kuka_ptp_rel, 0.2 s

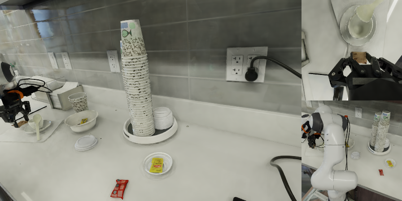R joints 29 42 30 -102 -29 135 -39, 362 541 33, 0 -2 -100, -92 -39 0, 57. Camera 215 -515 423, 67 64 -39, 65 -75 -11

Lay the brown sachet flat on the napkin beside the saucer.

PTP_REL {A1 0.01, A2 0.05, A3 -0.02, A4 -0.01, A5 -0.02, A6 0.05, A7 0.01}
GRIP(17.8)
